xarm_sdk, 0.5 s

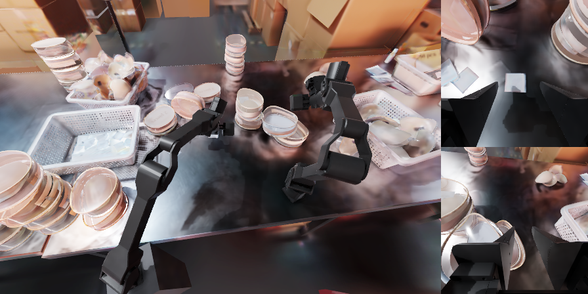R 248 -524 195, 60 -41 -69, -44 -88 15, 30. L 403 -152 46, 51 -29 -81, -48 -88 2, 73. Camera -135 72 667, 55 -26 -79, -43 -90 0
right.set_servo_cartesian([248.2, -524.1, 195.4, 167.9, -45.3, -17.9])
right.set_gripper_position(301)
left.set_servo_cartesian([402.5, -151.8, 46.2, 178.9, -35.8, -27.8])
left.set_gripper_position(722)

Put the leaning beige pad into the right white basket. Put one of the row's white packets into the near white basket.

right.set_servo_cartesian([100.4, -556.8, 178.5, 171.8, -50.2, -44.8])
right.set_gripper_position(431)
left.set_servo_cartesian([405.6, -152.5, 42.8, 178.9, -34.8, -27.5])
